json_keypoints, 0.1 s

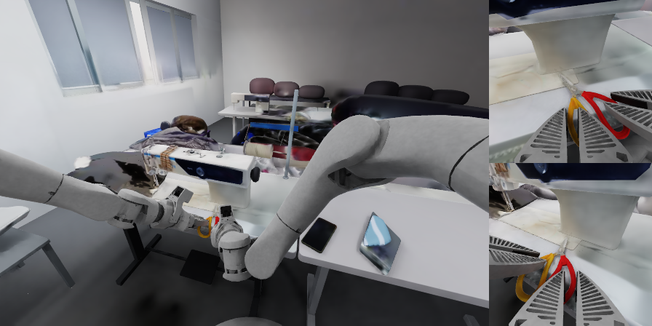R 438 104 18, 81 19 -56, 23 -97 0, 20. L 463 187 18, 59 -39 -71, -55 -84 0, 20. Base. Camera -124 24 581, 89 0 -46, 0 -100 0
{"right": {"points": [341.3, 81.5, 85.2, 433.6, 124.0, 18.3, 442.8, 85.0, 18.2]}, "left": {"points": [391.4, 233.1, 102.2, 451.8, 169.9, 17.5, 473.6, 203.4, 17.5]}, "base": [0.0, 0.0, 0.000]}

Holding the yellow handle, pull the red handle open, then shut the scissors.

{"right": {"points": [339.8, 80.0, 87.7, 431.9, 122.7, 20.5, 441.4, 82.5, 20.7]}, "left": {"points": [391.6, 231.9, 107.2, 451.5, 168.0, 22.6, 474.2, 202.6, 22.6]}, "base": [0.0, 0.1, 0.000]}
